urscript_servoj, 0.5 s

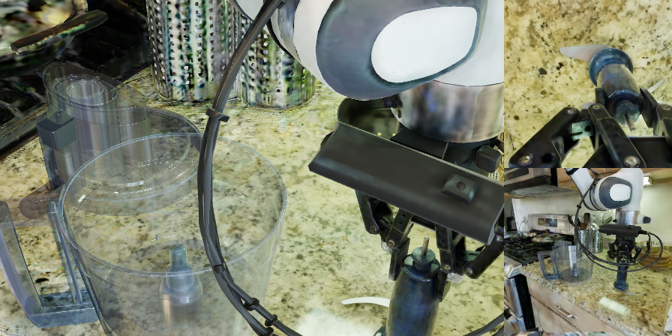R joints -11 14 -13 -124 6 139 -28, 514 -231 104, 1 0 -100, 1 100 0, 39. Camera 41 -391 573, 65 47 -59, 58 -81 0
servoj([-0.2000, 0.2467, -0.2239, -2.1708, 0.1001, 2.4260, -0.4906])
rq_move(142)

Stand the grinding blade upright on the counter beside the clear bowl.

servoj([-0.2000, 0.2443, -0.2235, -2.1754, 0.1010, 2.4317, -0.4911])
rq_move(2)
